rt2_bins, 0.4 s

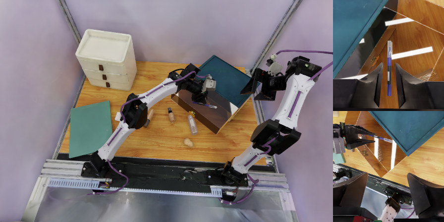R 313 -359 302, 45 45 -77, 6 -88 -48, 85. L 375 -200 147, -13 -86 -48, -98 17 -5, 23. Camera -182 6 949, 51 1 -86, 5 -100 3

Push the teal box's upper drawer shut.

0 128 128 128 128 128 128 1 127 128 120 131 133 127 186
